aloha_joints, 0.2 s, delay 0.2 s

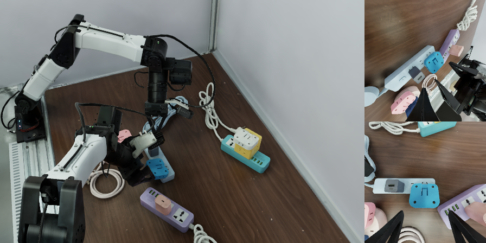R joints 64 126 103 -46 28 52, 297 15 82, 57 7 -82, 11 -99 0, 81. L joints -26 132 119 -76 38 -5, 362 110 111, -26 -56 -79, -27 -74 62, 0. Camera 185 -572 896, 24 64 -73, 94 -35 0
[-0.450, 2.301, 2.071, -1.328, 0.664, -0.087, 0.00, 1.110, 2.195, 1.791, -0.794, 0.497, 0.901, 0.86]

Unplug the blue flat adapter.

[-0.450, 2.303, 2.040, -1.325, 0.733, -0.066, 0.00, 1.106, 2.204, 1.821, -0.816, 0.507, 0.901, 0.87]
